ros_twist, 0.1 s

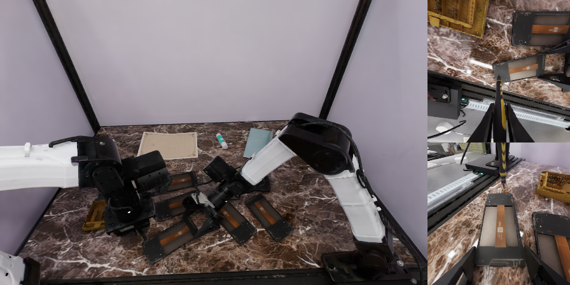R 171 41 13, -41 77 -49, 88 47 0, 73. L 105 161 127, 3 -2 -100, 29 -96 3, 15. Camera -183 1 622, 77 -7 -63, -10 -99 -1

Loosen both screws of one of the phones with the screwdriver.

right_twist: {linear: {x: -0.009, y: -0.001, z: 0.000}, angular: {x: 0.00, y: 0.00, z: 0.00}}
right_gripper: {position: 0.062}
left_twist: {linear: {x: 0.000, y: 0.000, z: 0.000}, angular: {x: 0.08, y: -0.01, z: -1.65}}
left_gripper: {position: 0.000}
